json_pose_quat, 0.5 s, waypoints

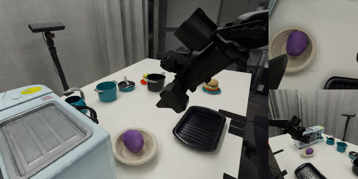R 480 67 213, 66 -6 -75, 4 -99 11, 86. Camera 346 425 430, 50 -73 -46, -84 -55 -5
{"arm": {"position": [0.480, 0.067, 0.213], "rotation": [0.044, 0.935, 0.040, 0.351], "gripper": 0.086}}

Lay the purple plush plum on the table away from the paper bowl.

{"arm": {"position": [0.551, 0.125, 0.072], "rotation": [0.082, 0.944, 0.066, 0.313]}}
